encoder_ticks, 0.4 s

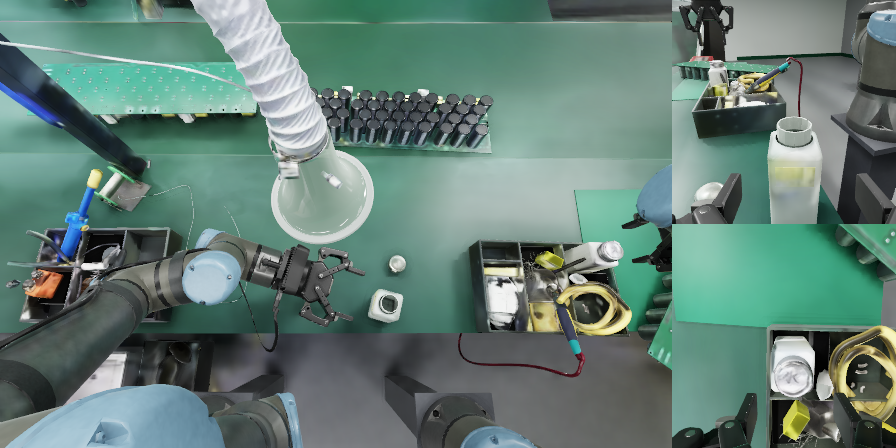R joints -116 -90 -113 -67 91 64, 359 -569 186, -1 -1 -100, -100 0 1, 63. L joints -76 -99 -141 -91 33 155, 268 -50 106, -27 -93 -24, -96 28 0, 88. Camera 189 -1 790, 32 0 -95, 0 -100 0
730,1023,767,1283,3085,2775,63,1189,923,448,1015,2423,3807,88

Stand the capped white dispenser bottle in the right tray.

730,1031,779,1266,3085,2775,62,1189,923,448,1015,2423,3807,88
